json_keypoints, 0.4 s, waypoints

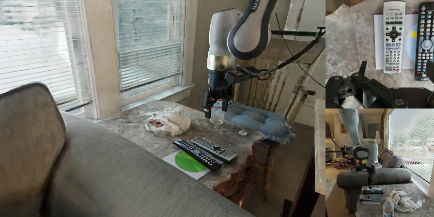R 438 108 154, -4 1 -100, 32 95 0, 88. Camera 219 794 491, 50 -76 -41, -83 -55 1
{"arm": {"points": [442.8, 105.8, 273.7, 420.6, 56.4, 153.8, 454.6, 158.7, 153.8]}}

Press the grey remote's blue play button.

{"arm": {"points": [443.4, 104.5, 272.7, 421.2, 55.1, 152.8, 455.1, 157.2, 152.8]}}
